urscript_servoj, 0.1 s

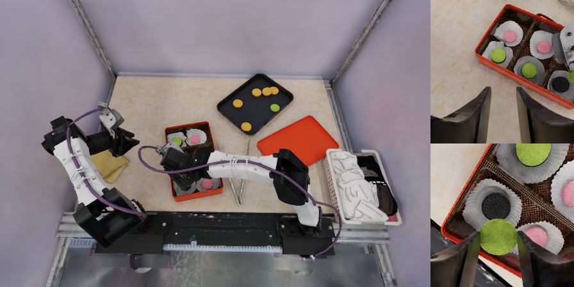R joints 74 120 98 -43 13 23, 154 146 94, 30 35 -89, 74 -67 -1, 43. L joints 39 68 65 -81 68 84, 236 313 253, 62 -69 -38, -75 -67 -1, 29. Camera -149 42 932, 48 0 -88, 2 -100 1
servoj([1.2958, 2.0889, 1.7066, -0.7435, 0.2227, 0.3952]) # right
rq_move(126) # right
servoj([0.6874, 1.1812, 1.1420, -1.4140, 1.1823, 1.4666]) # left
rq_move(167) # left

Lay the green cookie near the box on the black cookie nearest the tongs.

servoj([1.3111, 2.0871, 1.7172, -0.7347, 0.2498, 0.4070]) # right
rq_move(157) # right
rq_move(164) # left
